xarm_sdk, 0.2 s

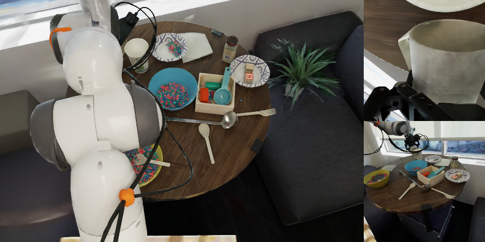R 779 179 75, 30 15 -94, -85 48 -19, 80. Camera 51 -113 861, 45 1 -89, 1 -100 0
arm.set_servo_cartesian([779.5, 179.2, 74.6, -168.5, 15.6, -116.4])
arm.set_gripper_position(774)

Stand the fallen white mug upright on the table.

arm.set_servo_cartesian([772.4, 178.5, 85.7, -169.8, 14.5, -116.8])
arm.set_gripper_position(394)
